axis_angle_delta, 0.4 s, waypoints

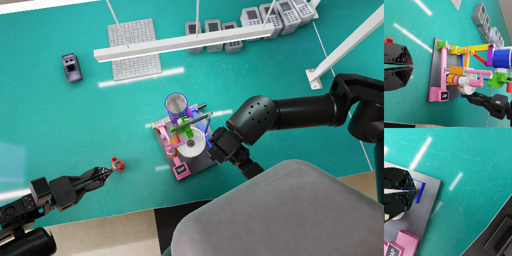R 274 -61 80, 7 1 -100, -56 83 -3, 0. L 275 300 152, 31 -77 -56, -93 -38 0, 0. Camera 168 51 861, 27 -6 -96, -21 -98 0

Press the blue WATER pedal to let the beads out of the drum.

right position: -0.4 -0.2 -1.7; rotation: -0.17 0.63 -0.76 0.5
left position: 0.0 0.0 0.0; rotation: -0.58 -0.61 -0.54 0.1
